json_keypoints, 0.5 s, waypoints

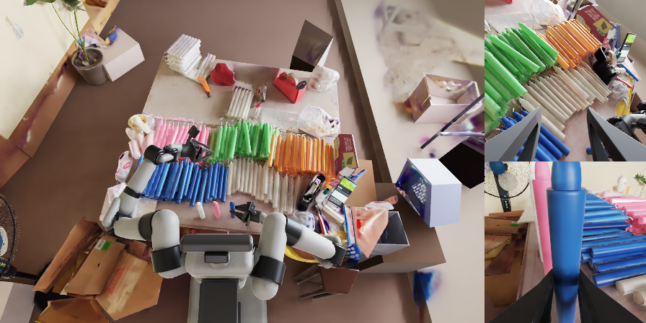R 279 -32 101, 30 95 -11, 95 -30 0, 22. L 479 75 306, 29 -84 -46, -78 -49 40, 46. Camera -158 -49 1376, 48 -2 -88, 0 -100 2
{"right": {"points": [243.3, -145.3, 113.5, 259.2, -25.2, 100.5, 299.4, -37.9, 100.6]}, "left": {"points": [444.1, 175.2, 361.6, 453.0, 58.6, 319.1, 504.1, 90.6, 292.9]}}

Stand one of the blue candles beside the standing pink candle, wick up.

{"right": {"points": [241.4, -143.6, 106.7, 262.2, -25.1, 93.5, 292.7, -34.7, 93.6]}, "left": {"points": [445.7, 175.6, 362.6, 452.0, 58.5, 320.3, 503.8, 90.7, 292.2]}}
